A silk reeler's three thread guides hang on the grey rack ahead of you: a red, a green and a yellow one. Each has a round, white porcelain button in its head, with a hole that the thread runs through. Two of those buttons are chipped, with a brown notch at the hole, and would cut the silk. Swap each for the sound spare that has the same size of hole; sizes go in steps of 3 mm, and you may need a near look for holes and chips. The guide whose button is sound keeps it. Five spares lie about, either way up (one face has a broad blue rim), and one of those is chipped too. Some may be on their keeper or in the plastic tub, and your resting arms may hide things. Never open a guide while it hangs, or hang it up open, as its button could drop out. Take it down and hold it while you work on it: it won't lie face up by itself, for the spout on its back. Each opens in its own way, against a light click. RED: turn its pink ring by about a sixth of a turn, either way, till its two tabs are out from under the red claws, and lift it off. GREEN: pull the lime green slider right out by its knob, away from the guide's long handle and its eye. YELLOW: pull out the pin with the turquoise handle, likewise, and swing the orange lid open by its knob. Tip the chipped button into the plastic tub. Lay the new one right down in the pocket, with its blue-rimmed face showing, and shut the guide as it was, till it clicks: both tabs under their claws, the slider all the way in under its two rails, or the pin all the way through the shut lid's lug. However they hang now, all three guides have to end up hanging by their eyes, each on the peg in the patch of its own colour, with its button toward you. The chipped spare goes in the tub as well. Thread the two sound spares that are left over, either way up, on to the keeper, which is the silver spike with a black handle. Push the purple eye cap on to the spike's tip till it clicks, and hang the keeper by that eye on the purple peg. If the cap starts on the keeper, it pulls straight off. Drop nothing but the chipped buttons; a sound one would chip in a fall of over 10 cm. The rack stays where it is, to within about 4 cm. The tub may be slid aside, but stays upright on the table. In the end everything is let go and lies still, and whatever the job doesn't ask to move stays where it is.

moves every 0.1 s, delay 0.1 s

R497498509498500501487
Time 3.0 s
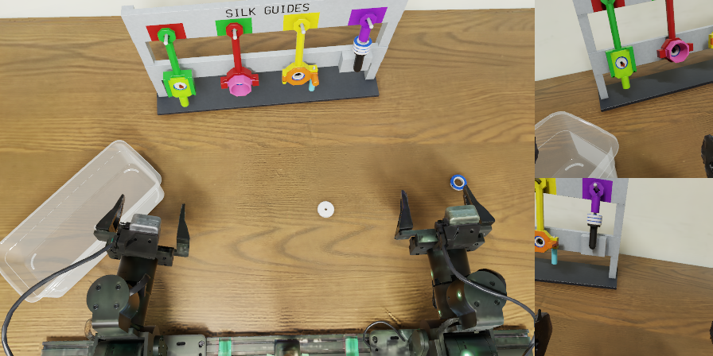C572 R568677304498507600599486503095 L449685304511512599598516487094

R493497519496499501487
R485495540490498502482
R482486556489499504487
R479475570489500505484
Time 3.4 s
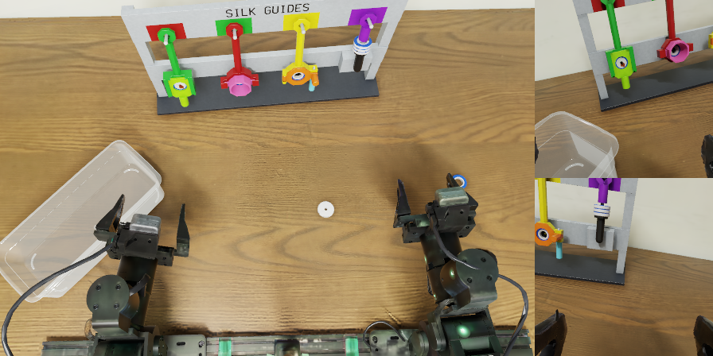C572 R563679315494518598599487509070 L449685304511512599598516487094

R478471575489501506490
R477467577490501506486
R476465577491500506490
R475466576492500506490
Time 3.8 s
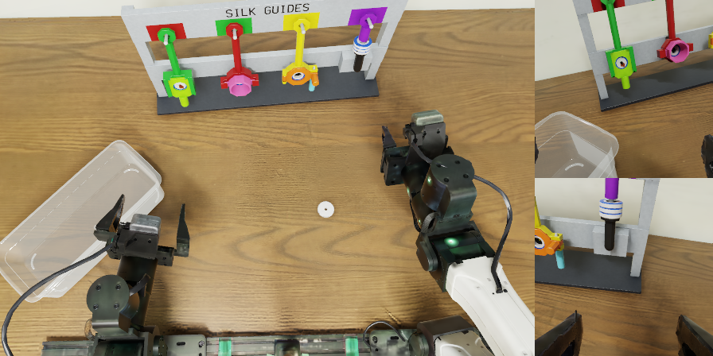C572 R556676337492536593599492511053 L449685304511512599598516487094

R474468574492499506494
R476471564494499506500
R478473555496499506500
R482478539498499505500
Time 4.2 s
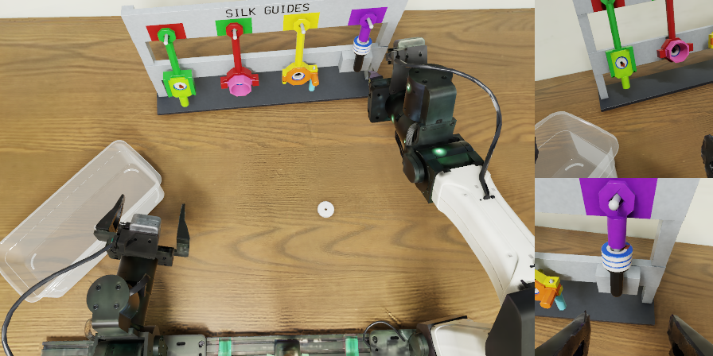C572 R550671361492550586599497511046 L449685304511512599598516487094

R485481530499498505500
R488485518501498504500
R490487512502498503500
R493489507502499502500
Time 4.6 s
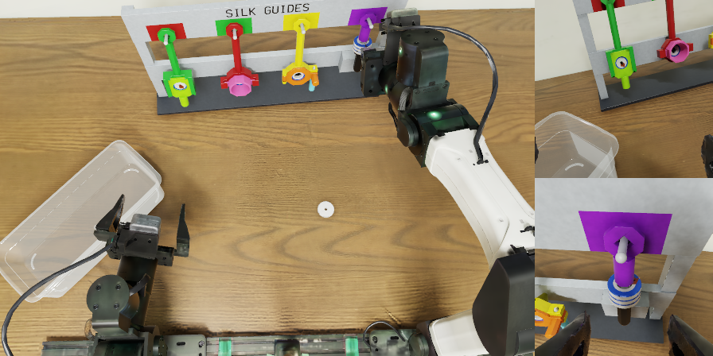C572 R548669367490552585599500512046 L449685304511512599598516487094

R493490507502499502500
R493490507502499502500
R493490507
R494492505
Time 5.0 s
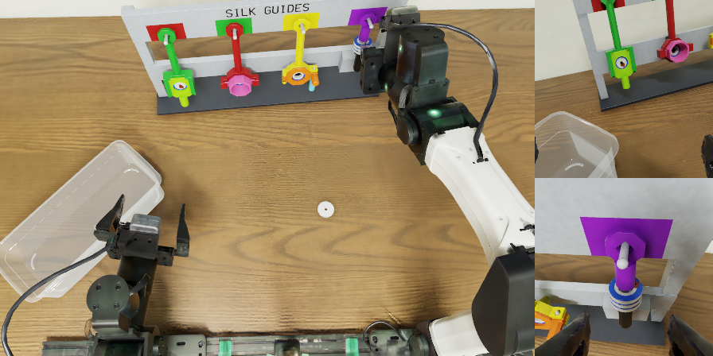C572 R547667368489551586599501512046 L449685304511512599598516487094

R496496502
R498499501
hold
hold
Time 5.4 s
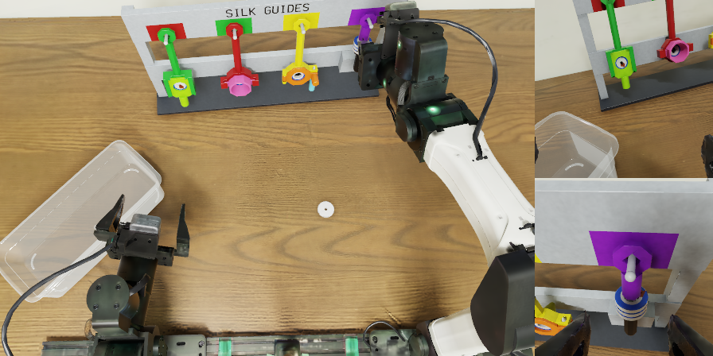C572 R546666369488550586599502513046 L449685304511512599598516487094

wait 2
R499503506
R498507513500502499500
R498512520500503499500
R499514525500504499500
R501510524501504499500
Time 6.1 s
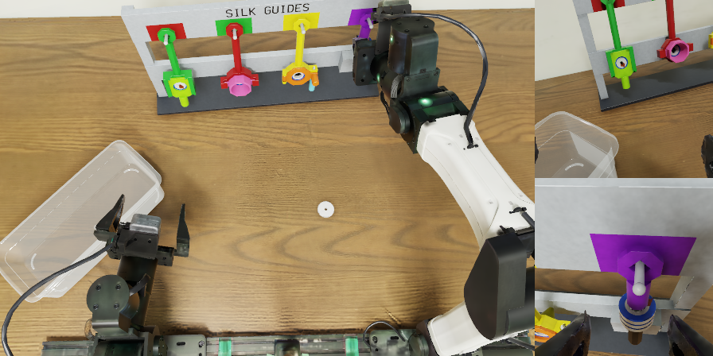C572 R544670374488552585599502513046 L449685304511512599598516487094

R503507521502504499500
R504503517502504499500
R506501514502504499500
R506499509502503499500
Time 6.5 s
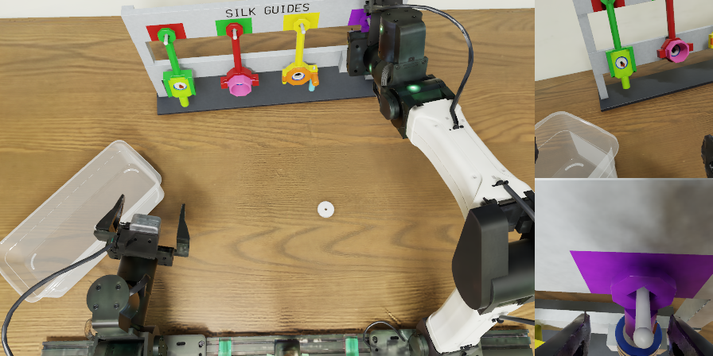C572 R544673380490552585599502511046 L449685304511512599598516487094

R506499505502503499500
R506497504502503499500
R506497503502503499500
R506498503502503499500
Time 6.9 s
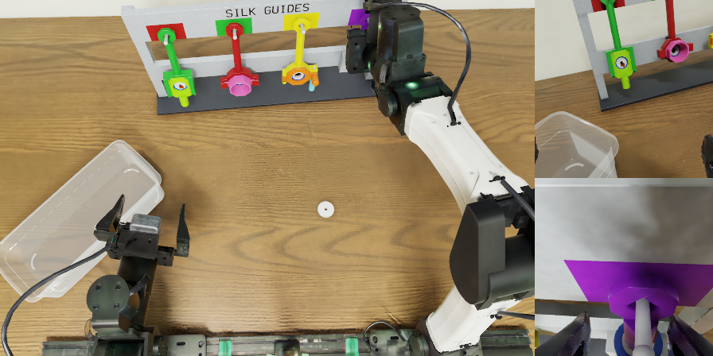C572 R544674380490552585599502511046 L449685304511512599598516487094

R506498503502502499500
R505500502
R505501501
R504502500
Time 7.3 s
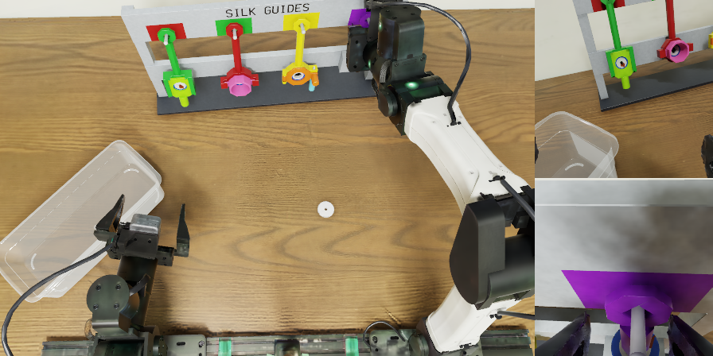C572 R544673381491550586600501510046 L449685304511512599598516487094

R503502500
R501502500
R500503499
R500502499
R500502499
R500502499
R500502499
R500502499
R500502499
R500502499
R500502499
R500502499
R500502499
R500502499
R500502499
R500502499
R500502499501501499500
R500502499504501499500
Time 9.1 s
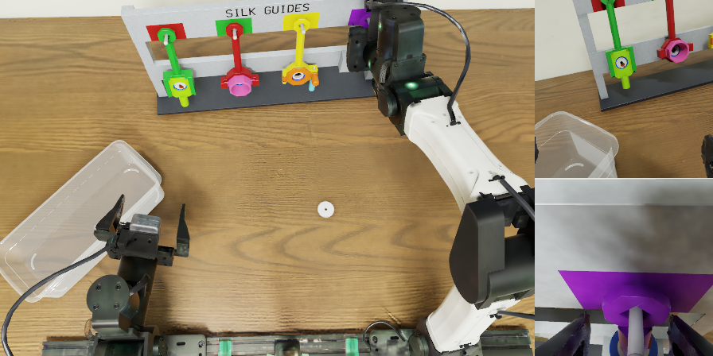C572 R544673381491550586600501509046 L449685304511512599598516487094

R502501499505501499500
R503500498504502499500
R502497498503501499500
R501494499
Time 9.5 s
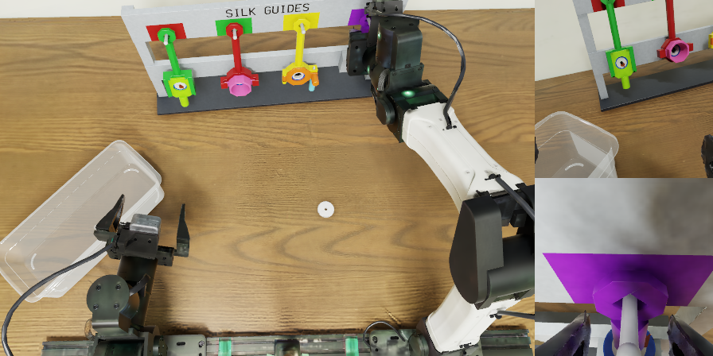C572 R545675381493547588600500508046 L449685304511512599598516487094

R500492499
R500491499
R500491499
R500492499
R500492499
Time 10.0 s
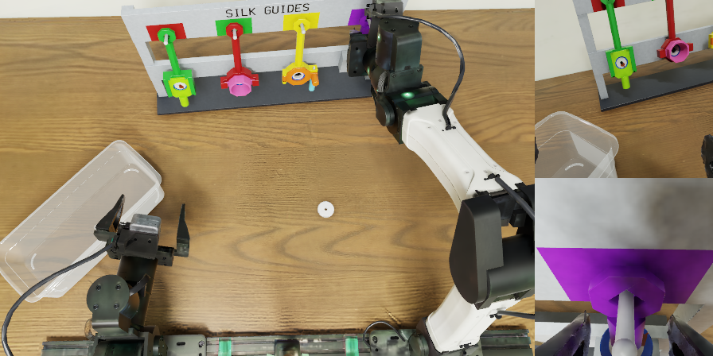C572 R545676381494547588600499508046 L449685304511512599598516487094

R499492499
R499492499
R499492499
R499494499
R499497499
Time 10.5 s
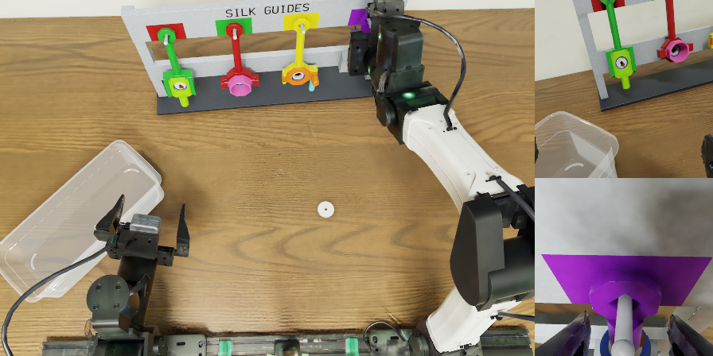C572 R546674381494545589600499507046 L449685304511512599598516487094

hold
hold
hold
R499501500500500500460
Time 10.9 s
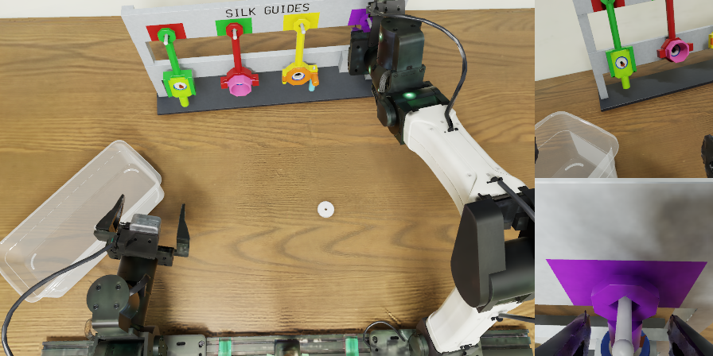C572 R546674381494545589600499507046 L449685304511512599598516487094

R499500500500500500460
R499500500500500500478
R501500501500500500483
R501500501500500501483
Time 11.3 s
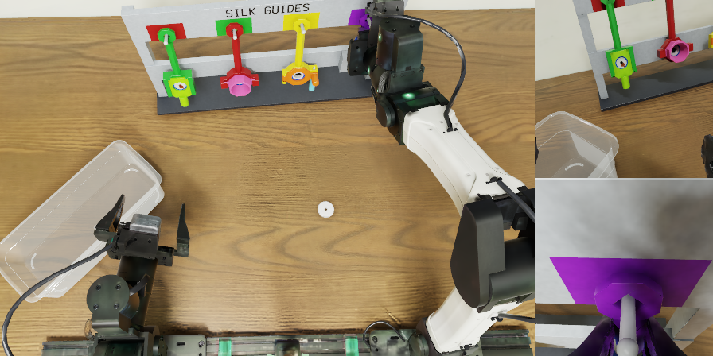C572 R545674381494545589600499508017 L449685304511512599598516487094

R501500501500500501483
R500497497
R501495493
R501492490
R501491489
R500493492
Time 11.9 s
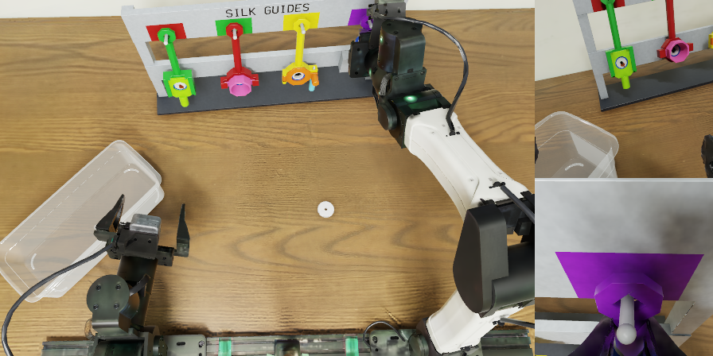C572 R546672379493545589600499508017 L449685304511512599598516487094

R500496495
R500497498
R500497498
R500497498
R500497498
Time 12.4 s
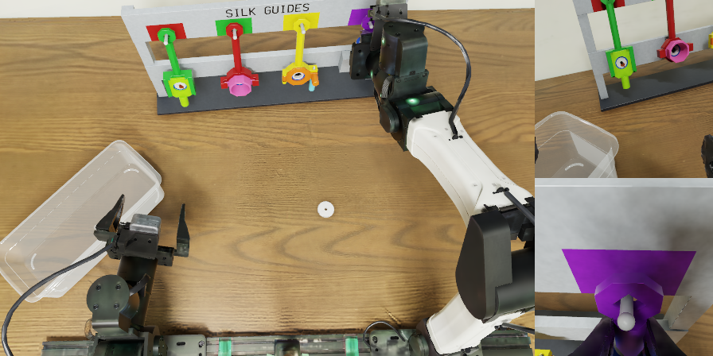C572 R546672378493545589600499508017 L449685304511512599598516487094

R500497499
R500497499
R499498500
R499498500
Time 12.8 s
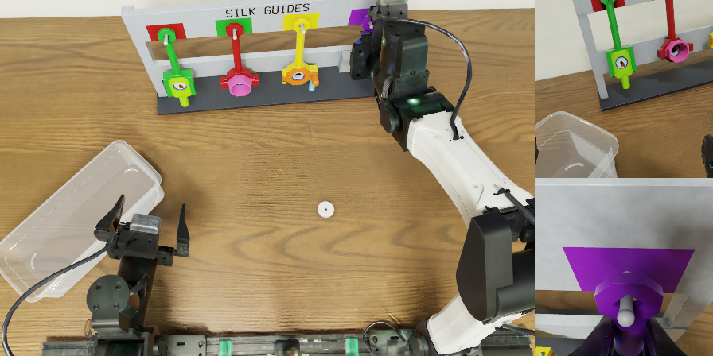C572 R546672377493545589600500508017 L449685304511512599598516487094

R500498500
R500498500
R500498500
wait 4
R500497495 L511499503499505500460
R500496490 L522499507498509499460
R500495485 L546503514495519499471
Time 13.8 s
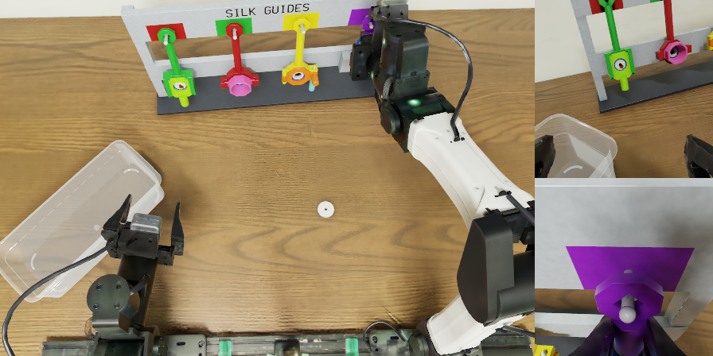C572 R545671376493545589600500508017 L452684305515512598597516483055

R501496484 L563505519493527498489
R501494480 L573517521490531498494
R501497477 L578520521490534497500
R498510465492509502490 L581528520490535496500
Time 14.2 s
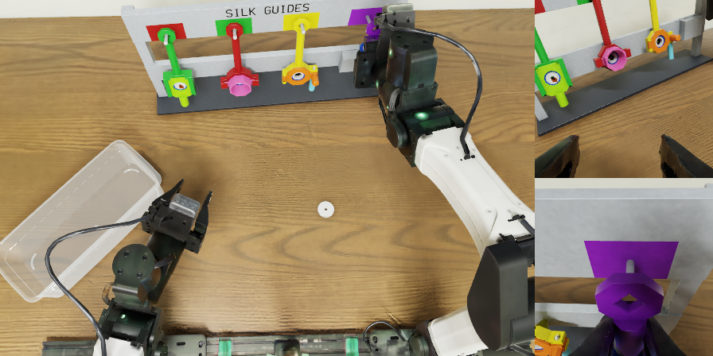C572 R546666369492543590600501508017 L473688312544518588588513453044

R496520455485518506490 L581533518490536496500
R491535456478532511490 L578538515491535496500
R491544464475544515490 L574539512493534496500
R491546474476552518490 L564533510495528496500
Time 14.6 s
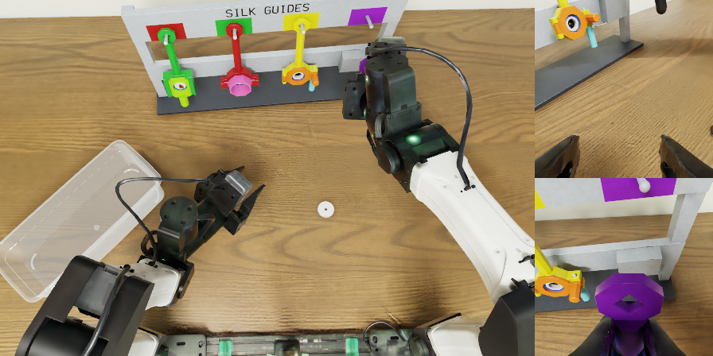C572 R541677350506568573599504487017 L497703321571526565567504426044

R489543483479557519490 L555526508497523497500
R489543485481556518490 L541512506499515497500
R486542487484554517490 L530503506501509497500
R485537490488546514490 L517498503501505498500
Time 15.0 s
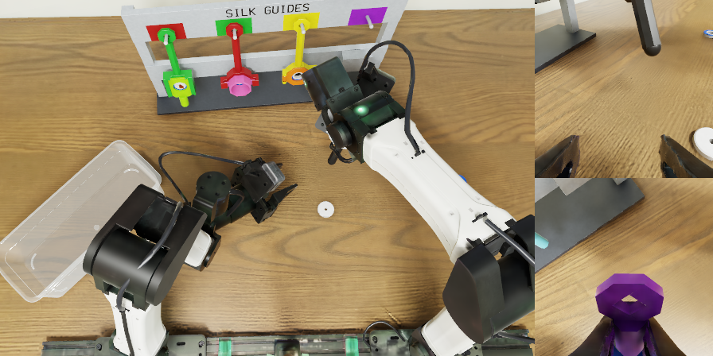C572 R538689339527588539578504437017 L510711324581527551553500415044

R484535491489538513490 L510498501501503498500
R486529495491528510490 L506498500501502498500
R489524497492520507490 L506499500
R493519500495512504490 L506499500
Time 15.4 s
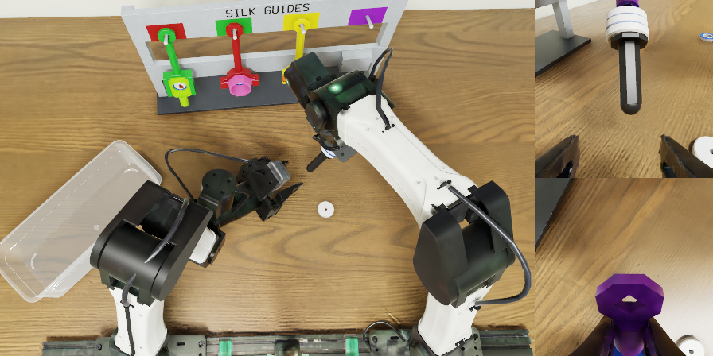C572 R535695337526594523555505417017 L512711324582526551553501415044

R496516501496507501490 L506499499
R498514502496503499490 L505498500
R499513503496502498490 L503499500
R500514503496501498490
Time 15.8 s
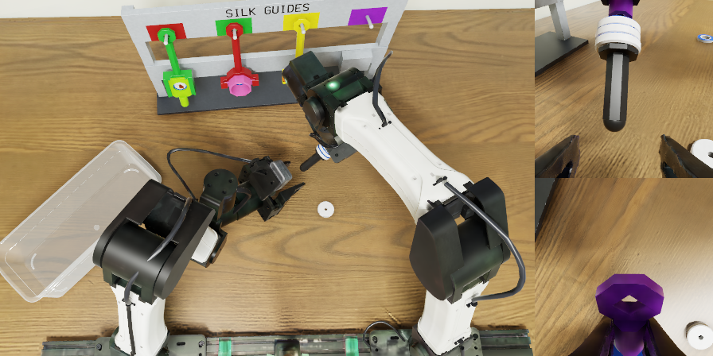C572 R534696336524595520548506413017 L513711324583525550552500414044

R500514503496500498490
R501513502497500498490
R501507502
R501502502
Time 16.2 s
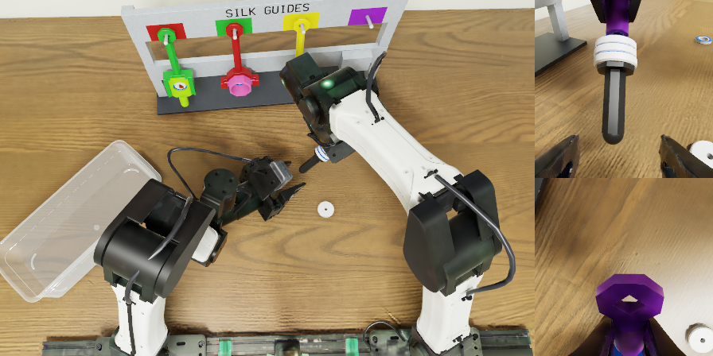C572 R533700336526595517548503412017 L513711324583525550551500414044

hold
hold
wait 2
L504501504501501499500
L508502507
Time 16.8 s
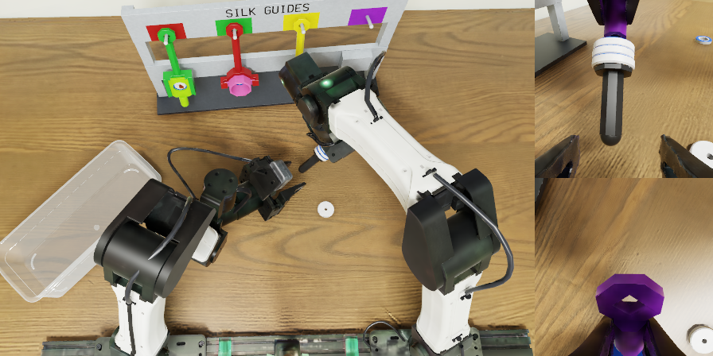C572 R533699337526595517548503412017 L513711324583524550551500414044

L512504510502501498500
L514503511503501497500
L512505511502500497500
L509505510501500498500
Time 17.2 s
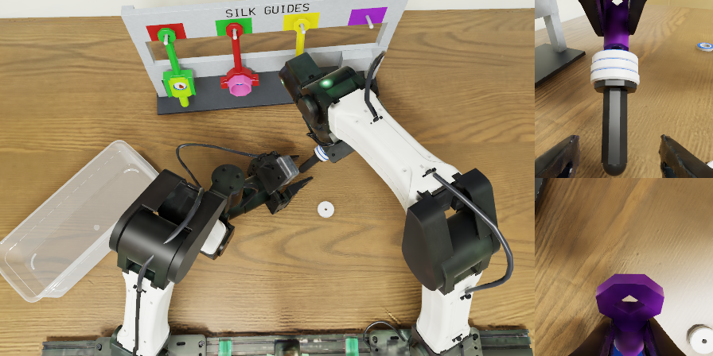C572 R533699337526595517548503412017 L518712328585520549549502413044

L504503506
L501501503
hold
hold
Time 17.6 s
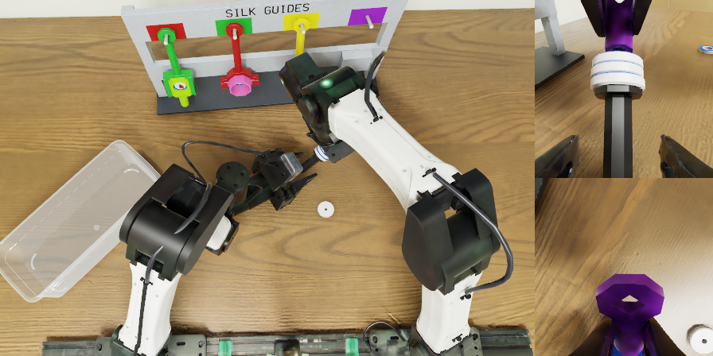C572 R533699337526595517548503412017 L519712329585519549549502413044

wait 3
L500501501500499500460
L499501501500499500460
L499501501500499500480
L499501501500499500486
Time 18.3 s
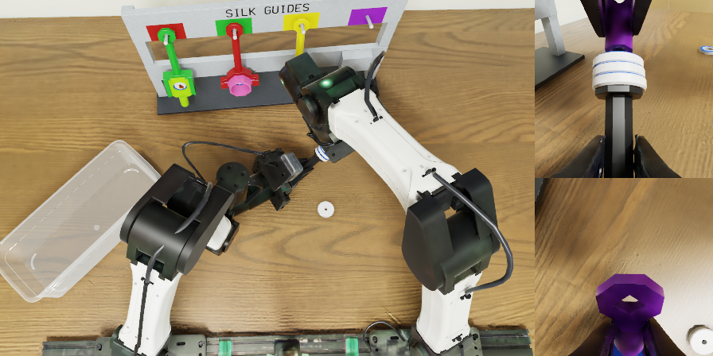C572 R533699337526595517548503412017 L519712329585519549549502413015

L500500501500500500486
L500500500500500500486
R508495504502501498490 L496507499498499502490
R516490509504502495490 L492514499496498503490
R524483514508503492490 L488523496493498505490
R533476519511505489490 L485532492490497506490
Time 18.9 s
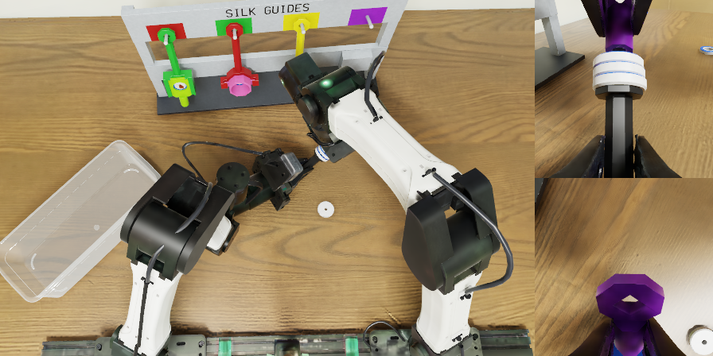C572 R535699337528594518548503412017 L519713329585519549549501413015

R536472520512505488490 L484535489489497507490
R530470517511504490490 L483531489490497506490
R517477509505501497490 L492508497498499502490
R507483503500499503490 L500491502503500499490
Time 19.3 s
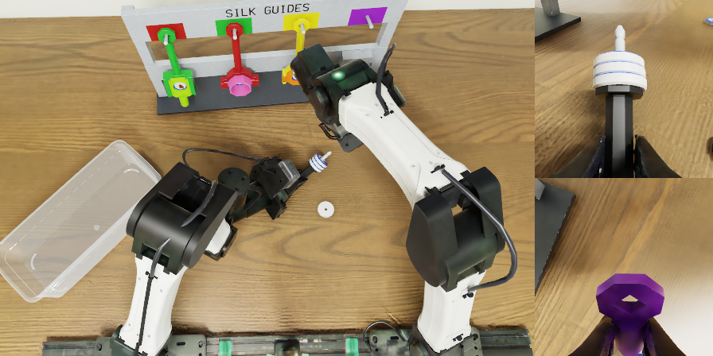C572 R543695342538589524544505410017 L517722327583528548551496414015

R501488500496497507490 L504481505506501497490
R498491499494496510490 L507473508508502496490
R496493498494496511490 L508469509509502495490
R495496497493496511490 L508466509510502494490
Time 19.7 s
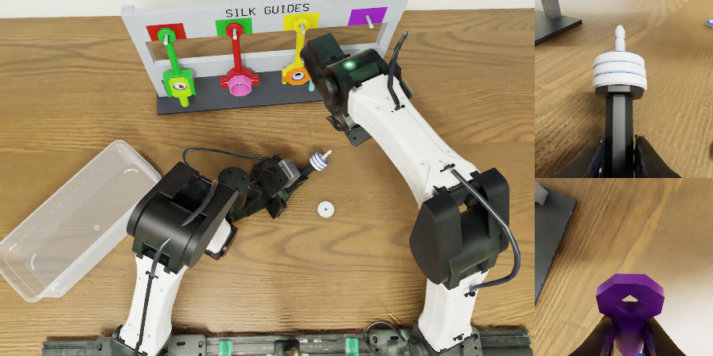C572 R544692343534592521546503411017 L518720328583526549551497414015

R495498497495497508490 L506470506509502495490
R495499499497498506490 L505475504507502496490
R497501499498499504490 L504479502505502497490
R498500499499499503490 L504480502505502497490
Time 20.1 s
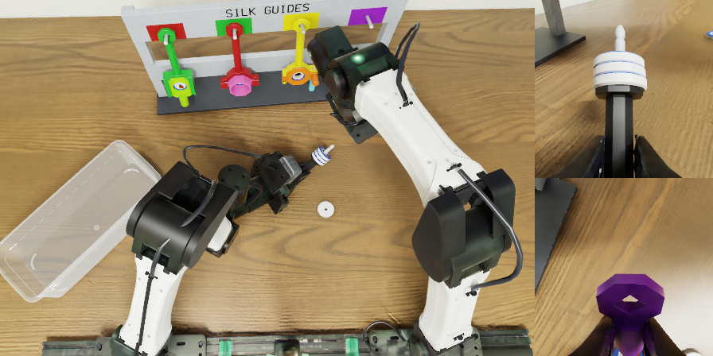C572 R543691342529594518548502412017 L518718329584523550551499414015

R499500499499499503490 L503480502505502497490
L503480502505502497490
L503483501504502498490
L502490500
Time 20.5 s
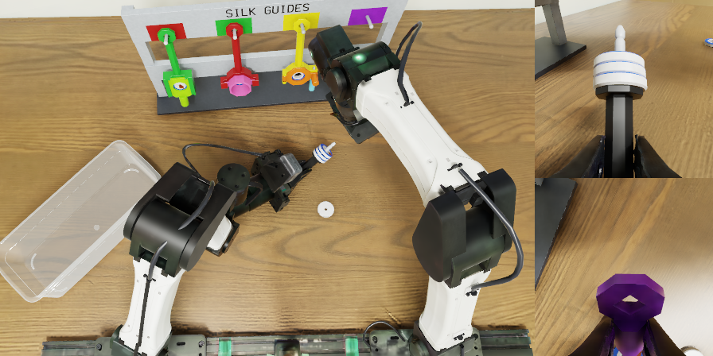C572 R543692342527595517548502412017 L519713330585519550550501414015

L501497500
L500501499
hold
hold
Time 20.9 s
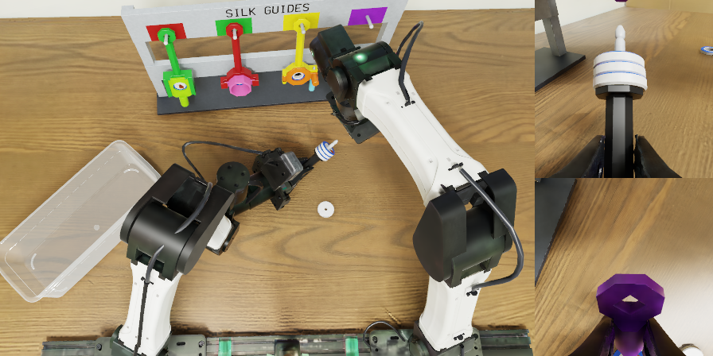C572 R543692342526595517549502413017 L519712330585519549549502413015

hold
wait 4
R503498497498496501490
R506498494496492502490
R512499486490480505490
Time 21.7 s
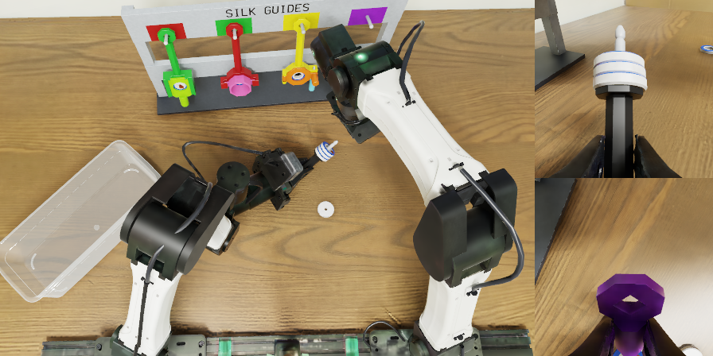C572 R544692342525595516551501414017 L519712330585519549549502413015

R517498479485470507490
R520506473479459510490
R521516469476451513490
R520529466474446515490
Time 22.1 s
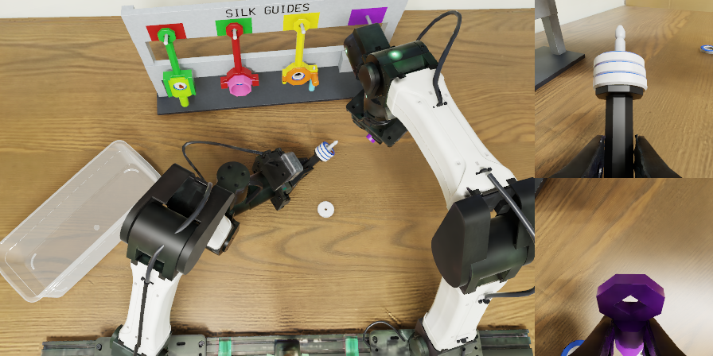C572 R553693335515599504574492433017 L519712330585519549549502413015

R519537465473444516490
R516543468475446516490
R514550471476449516490
R509557476480459513490
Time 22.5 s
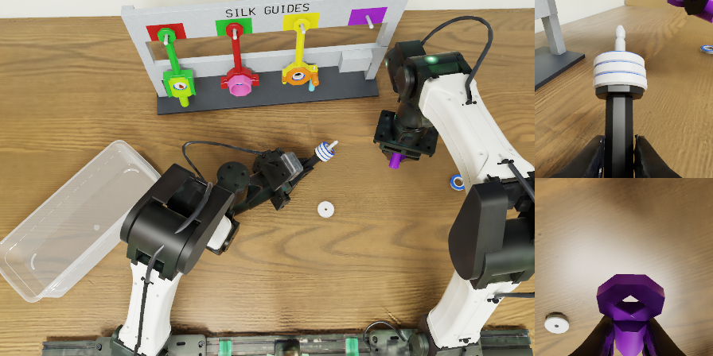C572 R562703325506598484597491479017 L519712330585519549549502413015

R505557482484469511490
R500546489490481507490
R498537493494489505490
R497529495496494503490
